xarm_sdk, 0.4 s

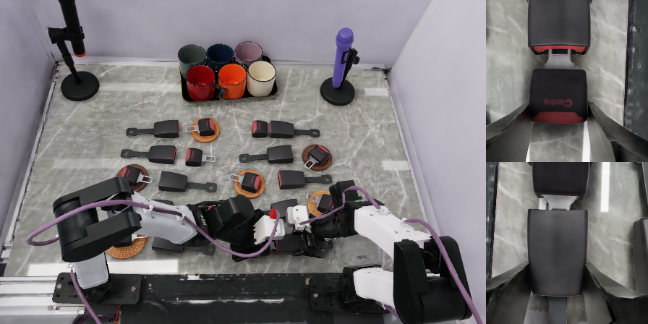R 130 -175 25, -9 77 -63, 100 9 -4, 49. L 122 -76 25, 2 -75 -66, -100 -7 5, 51. Camera -165 12 963, 49 -4 -87, 2 -100 6
right.set_servo_cartesian([129.7, -175.3, 25.3, -176.6, -51.1, 92.5])
right.set_gripper_position(466)
left.set_servo_cartesian([122.4, -76.0, 24.8, 175.3, -48.3, -82.2])
left.set_gripper_position(489)

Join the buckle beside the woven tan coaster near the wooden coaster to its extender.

right.set_servo_cartesian([132.2, -176.5, 21.7, -178.6, -51.5, 93.6])
right.set_gripper_position(114)
left.set_servo_cartesian([127.2, -73.1, 19.6, 180.3, -48.5, -84.7])
left.set_gripper_position(157)
